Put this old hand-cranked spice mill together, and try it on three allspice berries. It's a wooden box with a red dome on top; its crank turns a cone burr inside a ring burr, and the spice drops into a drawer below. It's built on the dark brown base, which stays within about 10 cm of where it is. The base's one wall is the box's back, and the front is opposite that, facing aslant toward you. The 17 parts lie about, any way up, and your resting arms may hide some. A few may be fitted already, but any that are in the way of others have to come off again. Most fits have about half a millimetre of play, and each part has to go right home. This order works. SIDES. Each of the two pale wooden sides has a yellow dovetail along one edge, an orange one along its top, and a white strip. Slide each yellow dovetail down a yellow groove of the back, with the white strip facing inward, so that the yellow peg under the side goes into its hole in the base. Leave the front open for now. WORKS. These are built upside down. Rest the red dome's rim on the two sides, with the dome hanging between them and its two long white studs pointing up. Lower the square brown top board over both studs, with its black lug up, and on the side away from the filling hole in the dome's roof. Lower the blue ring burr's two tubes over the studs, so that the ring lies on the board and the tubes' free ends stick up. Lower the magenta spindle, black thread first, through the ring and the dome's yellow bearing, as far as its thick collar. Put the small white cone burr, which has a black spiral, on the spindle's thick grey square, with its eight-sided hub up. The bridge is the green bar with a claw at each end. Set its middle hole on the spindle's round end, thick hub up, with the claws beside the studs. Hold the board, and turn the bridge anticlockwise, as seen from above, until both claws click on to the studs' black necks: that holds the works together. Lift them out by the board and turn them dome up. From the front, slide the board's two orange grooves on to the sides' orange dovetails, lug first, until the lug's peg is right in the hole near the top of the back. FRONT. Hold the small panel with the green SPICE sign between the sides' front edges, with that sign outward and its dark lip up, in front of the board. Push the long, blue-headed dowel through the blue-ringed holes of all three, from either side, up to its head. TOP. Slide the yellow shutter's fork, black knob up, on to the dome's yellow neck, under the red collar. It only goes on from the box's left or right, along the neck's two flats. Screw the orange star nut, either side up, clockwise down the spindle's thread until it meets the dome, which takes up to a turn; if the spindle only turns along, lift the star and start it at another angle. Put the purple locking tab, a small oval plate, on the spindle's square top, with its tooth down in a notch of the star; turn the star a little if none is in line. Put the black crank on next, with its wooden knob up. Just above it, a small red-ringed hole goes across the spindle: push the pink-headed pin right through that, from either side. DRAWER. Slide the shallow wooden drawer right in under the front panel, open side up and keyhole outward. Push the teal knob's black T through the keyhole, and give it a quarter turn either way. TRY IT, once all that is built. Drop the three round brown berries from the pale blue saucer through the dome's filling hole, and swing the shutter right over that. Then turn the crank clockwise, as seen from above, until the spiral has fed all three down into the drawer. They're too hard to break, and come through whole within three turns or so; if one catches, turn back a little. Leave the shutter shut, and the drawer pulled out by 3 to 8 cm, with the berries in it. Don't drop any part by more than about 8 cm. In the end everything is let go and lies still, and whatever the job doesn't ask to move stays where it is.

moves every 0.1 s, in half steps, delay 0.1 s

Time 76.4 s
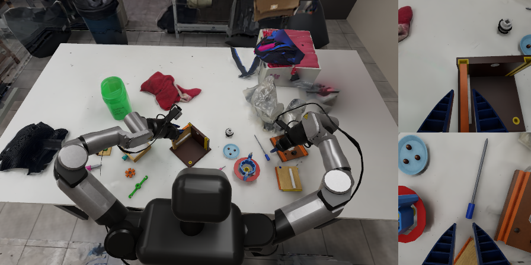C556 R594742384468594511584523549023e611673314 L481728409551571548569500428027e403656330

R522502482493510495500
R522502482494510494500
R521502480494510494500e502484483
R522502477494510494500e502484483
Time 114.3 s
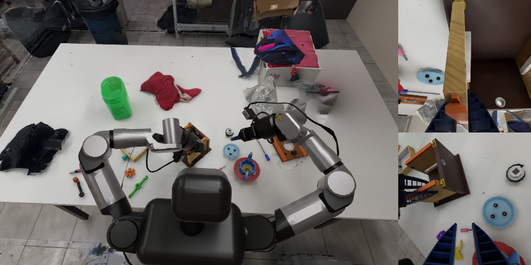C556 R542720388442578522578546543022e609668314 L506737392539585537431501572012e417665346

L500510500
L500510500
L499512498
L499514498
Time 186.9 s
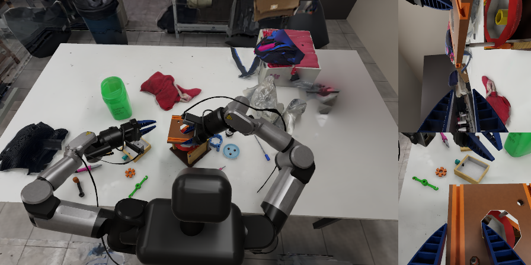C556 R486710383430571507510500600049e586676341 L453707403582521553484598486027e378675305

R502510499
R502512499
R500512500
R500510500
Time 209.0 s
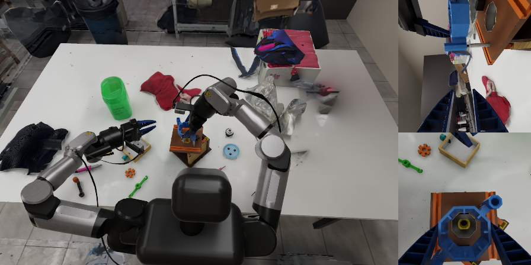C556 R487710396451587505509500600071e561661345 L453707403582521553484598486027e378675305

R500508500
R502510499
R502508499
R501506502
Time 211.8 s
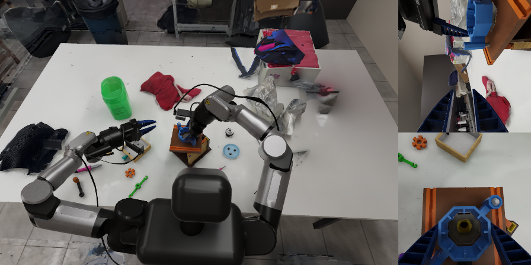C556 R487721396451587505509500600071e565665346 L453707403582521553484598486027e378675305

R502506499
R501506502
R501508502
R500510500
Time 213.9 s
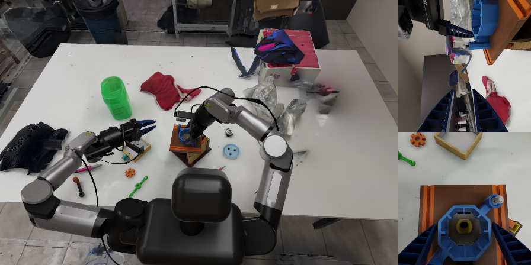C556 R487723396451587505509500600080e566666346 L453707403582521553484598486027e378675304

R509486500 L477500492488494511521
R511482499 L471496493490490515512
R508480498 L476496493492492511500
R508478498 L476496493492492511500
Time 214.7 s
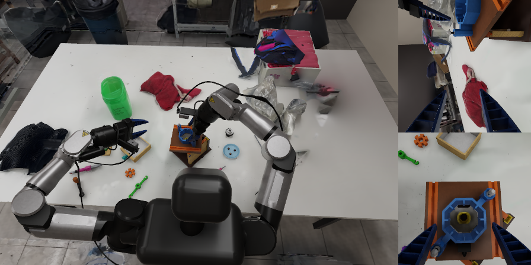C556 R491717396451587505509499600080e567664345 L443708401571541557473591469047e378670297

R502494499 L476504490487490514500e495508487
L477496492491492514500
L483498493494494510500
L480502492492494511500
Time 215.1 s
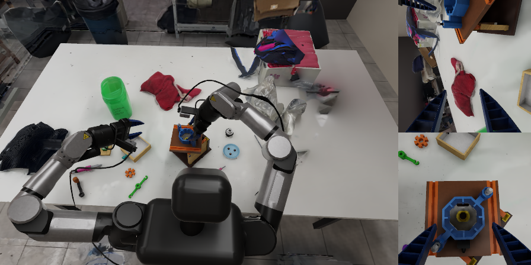C556 R492716396451587505509499600080e567663344 L437709399563552558467585459047e378669294

L476504490489492513500
L473502492488490516500
L478502496493492513500e496510500
L479502495492492511500e495512503
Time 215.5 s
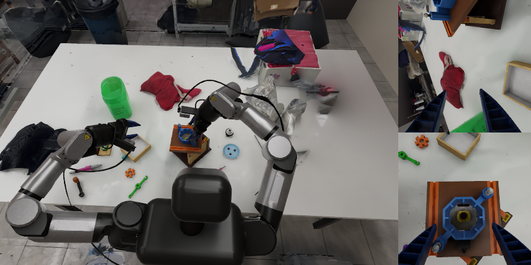C556 R491716396451587505509499600080e567663344 L432710397554563557463578450047e378669293

L480504492490490512500
L476502493490490515500
L480502492492494511500
L481502494491492509500
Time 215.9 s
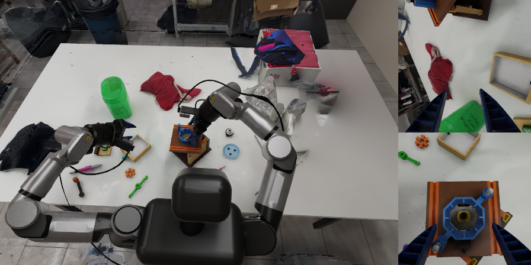C556 R491716396451587505509499600080e567663344 L427712395544571555460570441047e378670294

L476506493490490510500
L477506494490490512500
L478504493492490511500e498510513
L478504493492492511500e498510513
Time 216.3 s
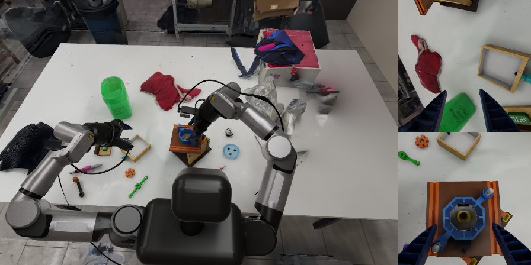C556 R491716396451587505509499600080e567663344 L422713394534578553460562433047e378670295

L478506493492492511500
L477506494490490512500
L476508493490490512500
L487502498497494506500
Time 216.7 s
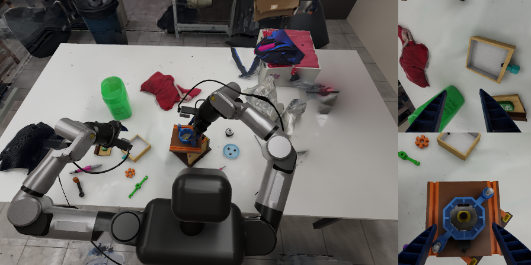C556 R491716396451587505509499600080e567663344 L417715392523584549460554426047e378671297

L485504497496494505500
L478508493493492508500
L475510491492490511500
L476510493491490509500
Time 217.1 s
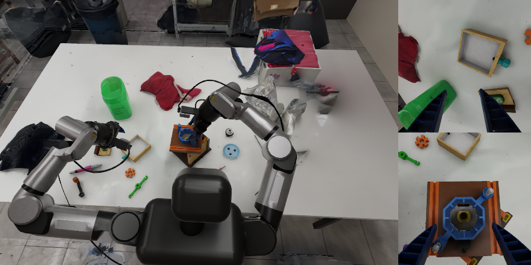C556 R491716396451587505509499600080e567663344 L412717390516587546462549421047e378670299

L481508494493492508500
L481506494495492507500
L477508492493492508500
L477512492493492508500
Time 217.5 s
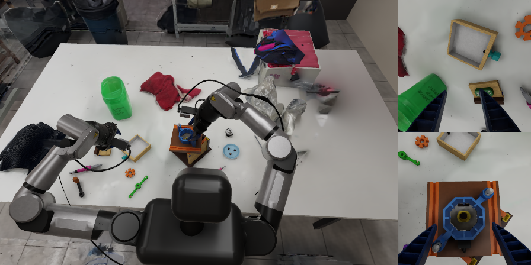C556 R491716396451587505509499600080e567663344 L408718389509590543464543417047e378670300

L476512493493490508500
L475512491493490508500
L486508496496494505500
L484508495496494505500
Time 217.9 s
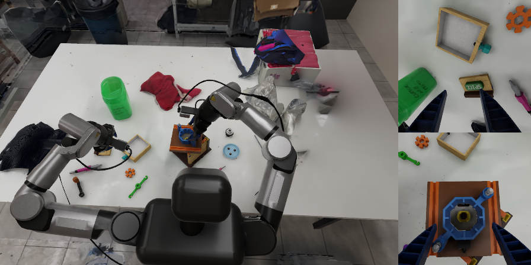C556 R491716396451587505509499600080e567663344 L403721387501592539468537413047e379670301

L477512492494492506500
L475516491492490506500
L475516491492490506500
L475514491494490506500
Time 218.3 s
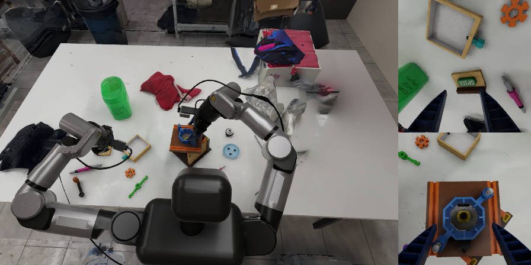C556 R491716396451587505509499600080e567663344 L399723385495594535472532410047e379670302

L476514493494490506500
L476514493494490506500
L477516492494492506500
L475516491494492506500
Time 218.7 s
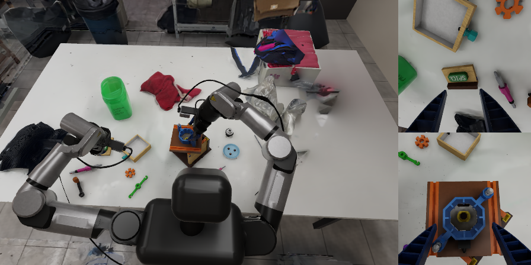C556 R491716396451587505509499600080e567663344 L395725384490595531476528407047e379670303

L474516489494490506500
L475516491495490507500
L475516491495490507500
L483512493496494505500
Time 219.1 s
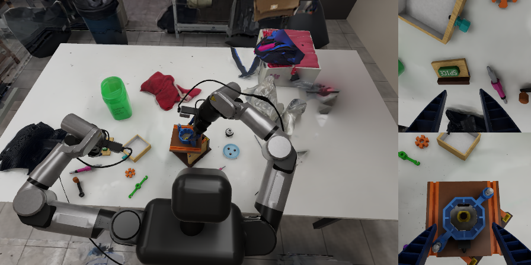C556 R491716396451587505509499600080e567663344 L389728382483595526482523404047e379671303

L483512493495494503500
L477514492495490503500
L476518490494488506500
L476518490494490506500
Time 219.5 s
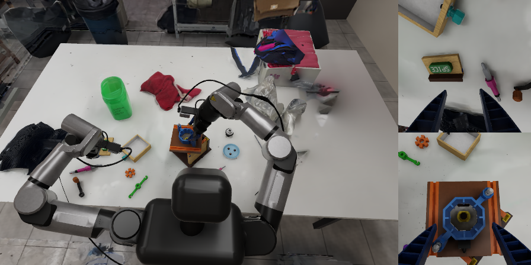C556 R491716396451587505509499600080e567663344 L386731381480595523486520403047e379671304

L476518490496490505500
L474518489496488505500
L483512493496494505500
L485514492496492505500
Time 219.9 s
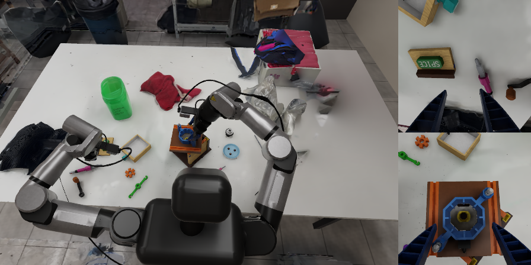C556 R491716396451587505509499600080e567663344 L380734379475595518494516402047e379671305

L483518493496488505500
L479522491493488504500
L479520491493488504500
L480518492494488506500
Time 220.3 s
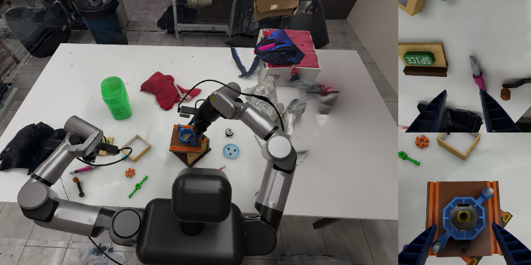C556 R491716396451587505509499600080e567663344 L377738377471595512501513401047e379672306

L486512496496492505500
L492512498496492505500
L495514498494488506500
L494516497494490506500
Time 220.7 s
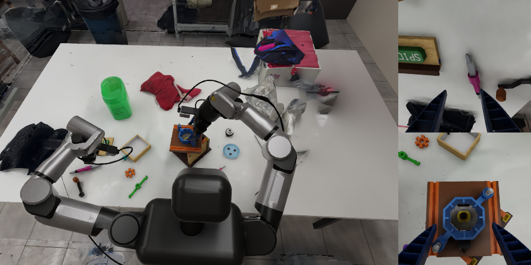C556 R491716396451587505509499600080e567663344 L374741376468594506508509401047e380671308

L496512497496492505500
L496514497495490503500
L496512497495492503500
L496510497496494502500
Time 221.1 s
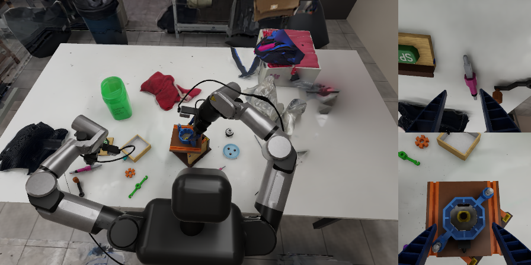C556 R491716396451587505509499600080e567663344 L373744375465594501514506401047e382671312

L500510500496494502500
L503510501496492502500
L504510498496494502500
L504508498496494502500
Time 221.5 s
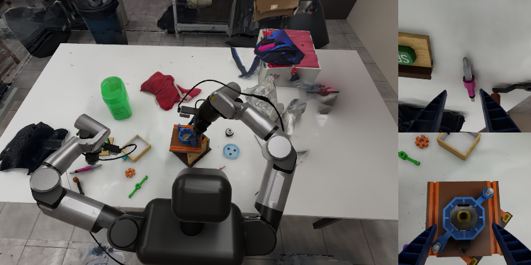C556 R491716396451587505509499600080e567663344 L373746375464593497519505402047e383670315

L504508498496494502500
L503506501496494502500
L503508501496494502500
L504508500497496504500
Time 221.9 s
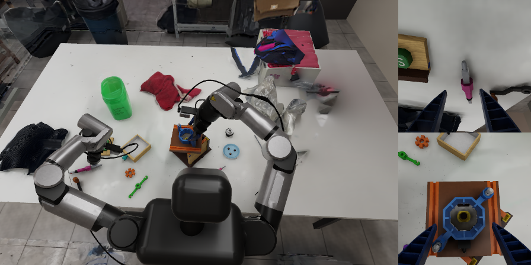C556 R491716396451587505509499600080e567663344 L374748375463593494523503403047e385670318

L504508500496496502500e515484515
L504508498496494502500e518482517
L501504502497494504500
L504504503
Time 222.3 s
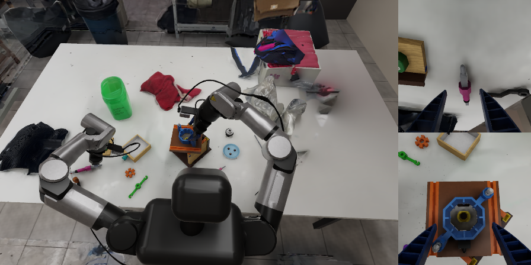C556 R491716396451587505509499600080e567663344 L374749375461592490526501404047e387668321

hold
hold
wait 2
L497510499
L497518499
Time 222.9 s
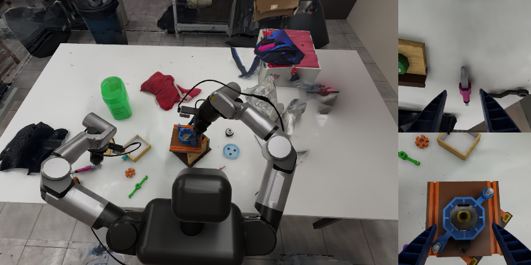C556 R491715396451587505509499600080e567663344 L375750375461592489527500404047e388668322

L496520497
L497516499498498501500
L496516497e511490508
L497514499e511486508
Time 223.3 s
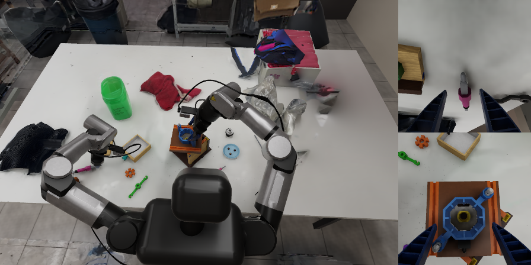C556 R491715396451587505509499600080e567663344 L374754375461592489528500404047e388668323

L496510500
L498508501
L498506501
L497508499
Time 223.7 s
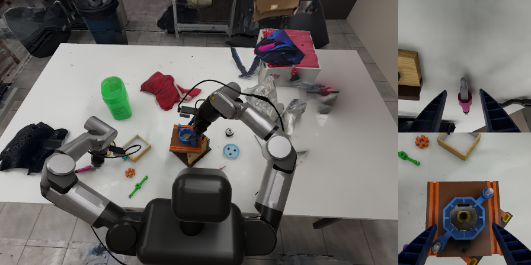C556 R491715396451587505509499600080e567663344 L374756375461591488528500404047e390667324

L497508499
L496508497e512486505
L497508499e513484507
L496504500
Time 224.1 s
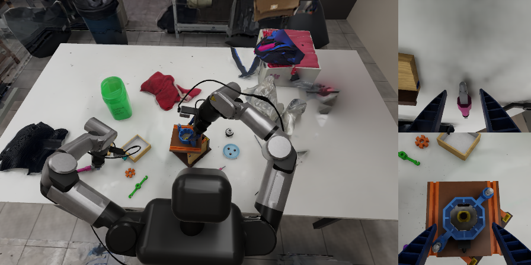C556 R491715396451587505509499600080e567663344 L373758374461591488529500404047e390666325

L498506501
L499508498
L497508499
L496510497
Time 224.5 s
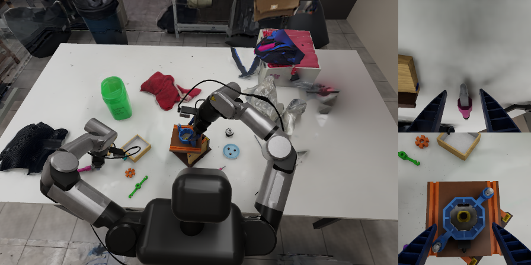C556 R491715396451587505509499600080e567663344 L373759374461591488528500404047e391666325

L496510497e510492506
L497506499e510490506
hold
hold
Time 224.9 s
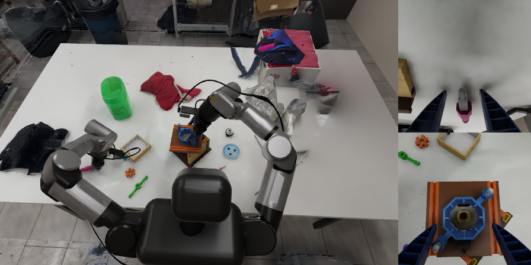C556 R491715396451587505509499600080e567663344 L372761374461591488529500404047e392665326

L500500500500500500460
L501500502500500500460
L501500502500500500466
L500500500500500500485
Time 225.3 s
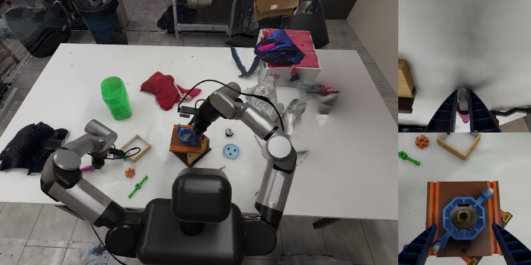C556 R491715396451587505509499600080e567663344 L372761374461591488529500404013e392665326

L500500500500500500489
L500500500500500500489
L500500500500500500489
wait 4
R502498499499502503500 L500488500
R504496498498502505500 L503476501
R504496498497504506500 L504470503504500498490
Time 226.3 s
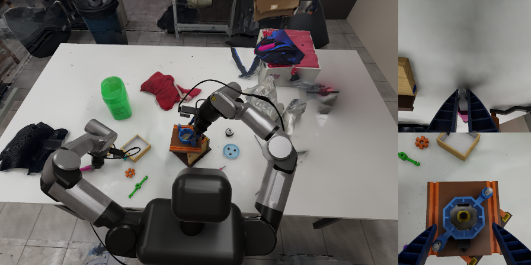C556 R492715396450586505510500600080e568663344 L372759374461591488528500404012e392664326

R504496498495504507500 L505470502
R504496498497504506500 L505470502
R504496500497504506500 L509472504503500496490e503482489
R504496498496502505500 L512472505505498493490e501482484
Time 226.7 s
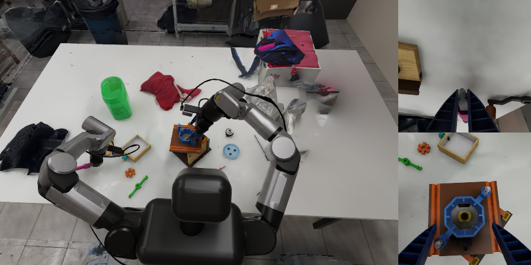C556 R492714396446584505512502599080e570664344 L373754374462592489529501404012e391663323

R504498498497502504500 L511472503508498494490
R504498498498502505500 L513472502508498494490
R504498498497504506500 L512474501505498493490
R504498498496504505500 L513474502505498493490e501486486
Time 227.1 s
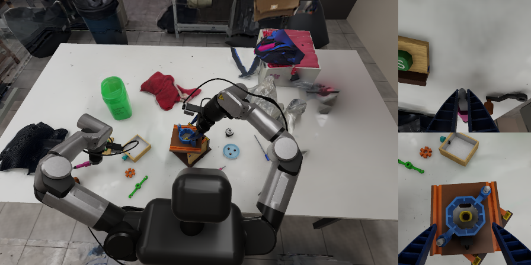C556 R493713395443582504513504599080e572664343 L376748375467594493530503405012e390661319

R502498499 L511480503504500495490e506482490
R502498499497502504500 L512480505505500497490
R504498498498502505500 L518480504505498493490
R504500500498504505500 L522478502507498492490
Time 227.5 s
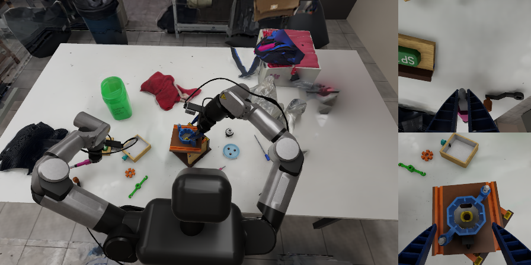C556 R493712395441581503515506599080e573665343 L378744376471596496531506405012e390659317

R504500498496504505500 L521478505507498492490
R504500498496502505500 L521476505507500492490e502486483
R504498500 L521476505507498492490e505484484
R506498499497502504500 L518476504508498494490
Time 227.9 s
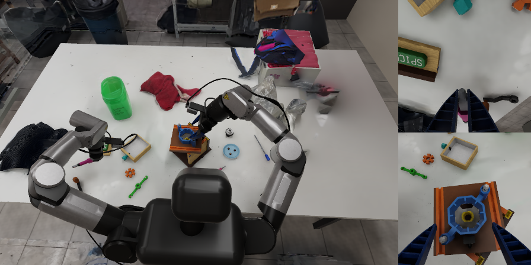C556 R494712395439579503516509598080e575665343 L382740376477597500532508406012e389658314

R504498498 L515484503506500494490
R504502498497502504500 L516486501503498494490
R502500499497502504500 L519484501503498494490e509482491
R504500500497504504500 L522480504505498493490e510480490
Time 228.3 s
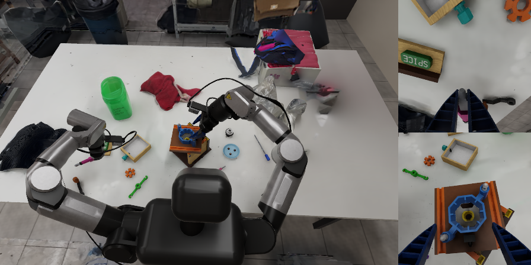C556 R495711395437578503517510598080e577666342 L386736377481598504534510406012e389657311

R504498498498504505500 L519478506506498494490
R504500498497502506500 L522480504505498493490
R504500498496502505500e506494494 L524480503505498493490
R506500499e506492494 L522480504507498492490e507484487
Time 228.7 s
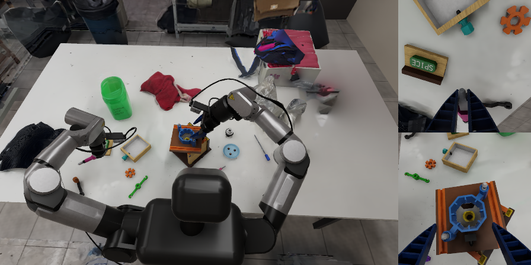C556 R495711394435576502518513598080e579666342 L390732378486599508536512407012e390655309

R507500501498502501500 L522482504505500493490e511480487
R504502500497502504500 L517482502504500495490
R505502497 L522482504506498494490
R506502499497502504500 L524482503505498493490
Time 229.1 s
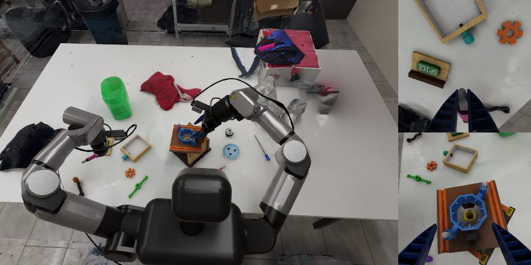C556 R496710394434575502519514597080e580666341 L395728379490599512537514408012e391652307

R504500498498502505500 L524484503503498494490e514480493
R504502500498504505500 L524482503503498494490e517476493
R505500497496502505500 L521480505506498494490
R505500497496502505500 L522482504505500493490
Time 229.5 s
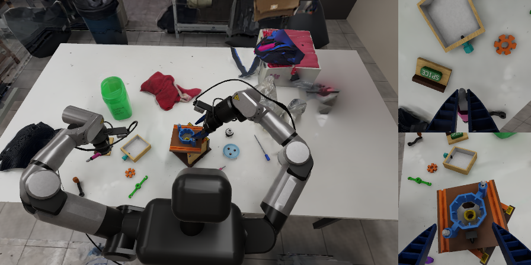C556 R497710394431573502520516597080e582667340 L399724380495599515539515409012e392650306

R504502500 L522484504505500493490
R504502498497502504500 L522484504503498494490e512484493
R504500498 L525484505503498494490e517480493
R506500499497502504500 L522484504504498495490
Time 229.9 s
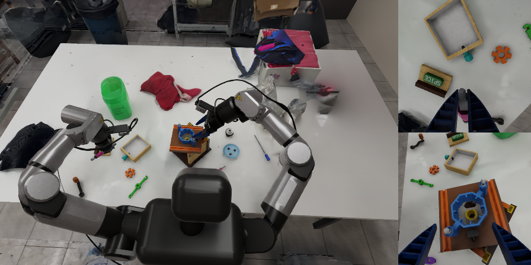C556 R498710394430571501521518596080e583668340 L404721381500598518540516410012e393649304

R504500498496502505500 L522484504503498494490
R504502498496504505500 L524482503503498494490
R504502498e510496493 L525480505506498494490
R505502497497502504500 L525482505506500494490
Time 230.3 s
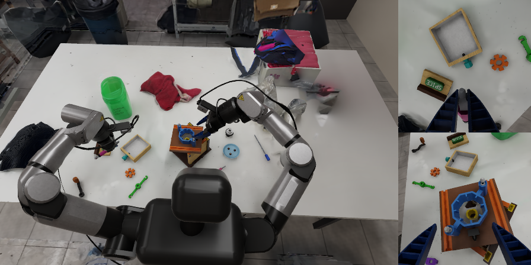C556 R499710393428569501522521595080e585668339 L409718382504598521542517411012e394647304

R506502499497502504500 L525484505503500494490e512486493
R506502499 L525484505503498494490e516484496
R506504499497502504500 L521484505504498495490
R505502497496502505500 L523484506503498494490
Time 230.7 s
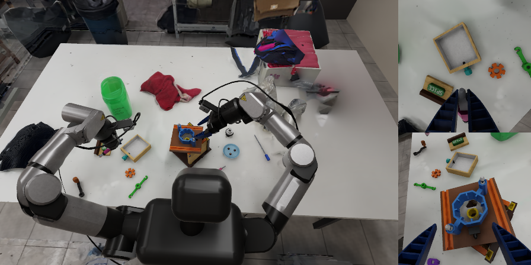C556 R500710393426567501522523595080e586668339 L414715383508597524544518412012e396645302

R506502499496502505500 L527484504503498494490
R506502499 L526482507505498493490
R506502499497502504500 L526482507505500493490
R505502497496502505500 L528482506503500494490
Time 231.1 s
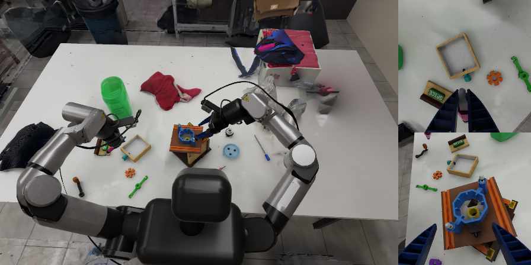C556 R501710393425566500523525594080e587669338 L418712384512596526546518413012e396645302

R504504498 L525484505503498494490
R504502498497502504500 L523484506504498495490
R505500497498502505500 L525484505504498495490
R506502499497502504500 L530484505503500494490
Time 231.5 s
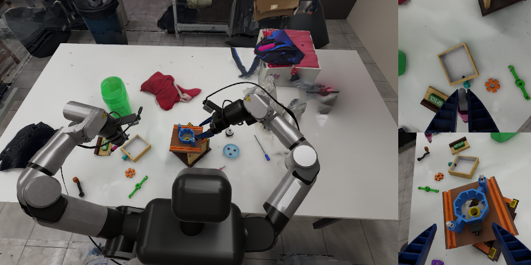C556 R502710393423564500523528593080e589670338 L423708385516594529548518414012e397644301

R506504499496502505500 L527484504503500494490
R505502497496502505500 L525484505503498494490
R506504499 L528484506505498493490
R504502498497502504500 L528482506505498493490
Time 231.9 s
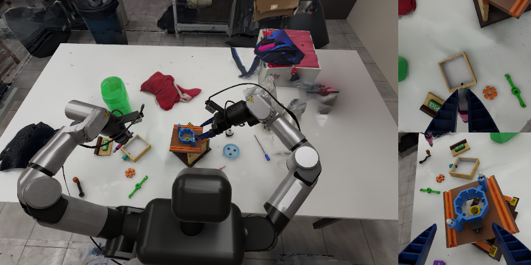C556 R503710392421562500523530592080e590671337 L428705385520593531549518415012e398643301

R504502498497502504500 L524484503503500494490e510492497
R506502499497502504500 L525486505504500495490
R505500497496502505500 L523486506504498495490
R505502497496502505500 L527486504502498495490
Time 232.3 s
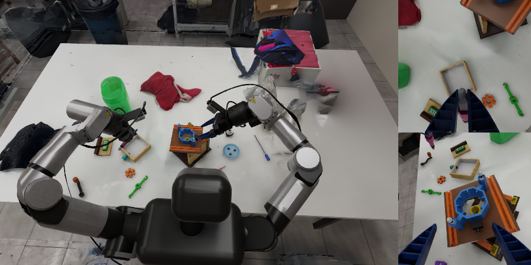C556 R503710392420560500524532592080e591672336 L434702387523591534551519416012e399642300

R505504497 L527484504503500494490
R505504497497502504500 L526484507503498494490
R504502498497502506500 L527484504503498494490
R504502500496502505500 L527484504503500494490
